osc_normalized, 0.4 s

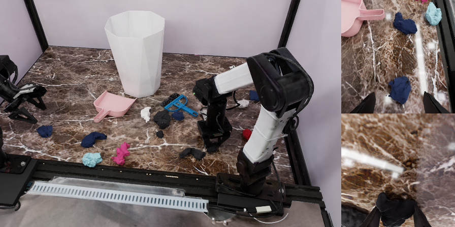R 165 -287 15, -4 -3 -100, 33 -94 1, 44. L 164 316 90, -1 -61 -79, -100 1 1, 64. Camera -486 -221 767, 72 9 -69, 12 -99 0

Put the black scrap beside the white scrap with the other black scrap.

[-0.004, -0.002, -0.003, 0.005, 0.002, 0.001, 0.22, 0.000, 0.000, 0.000, 0.000, 0.000, 0.000, -0.34]
